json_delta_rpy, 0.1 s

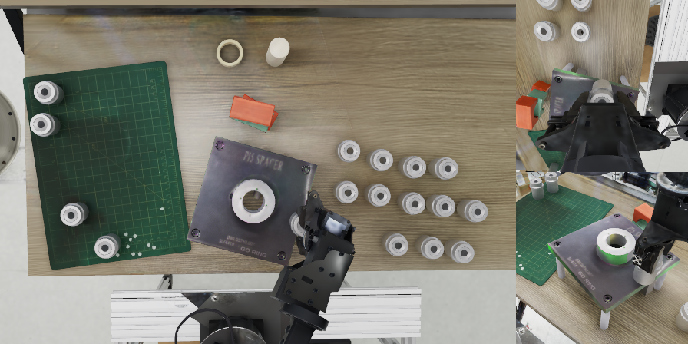R 204 -95 150, -1 1 -100, -100 3 1, 29. Camera 311 2 866, -5 -5 -100, -1 -100 5

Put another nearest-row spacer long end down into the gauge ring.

{"arm": {"position": {"x": 3.4, "y": 9.7, "z": 4.7}, "rotation": {"roll": 0.1, "pitch": 0.1, "yaw": -0.2}, "grip": 0.00}}
